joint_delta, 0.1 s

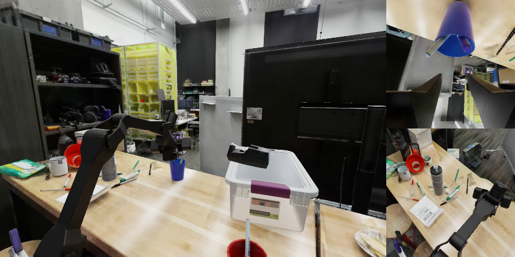R joints 9 122 105 -22 -8 165, 586 122 161, 74 27 -62, -42 90 -11, 40. Camera -113 -427 442, 83 52 -19, 53 -85 0

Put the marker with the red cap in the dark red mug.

R502497494505501495501
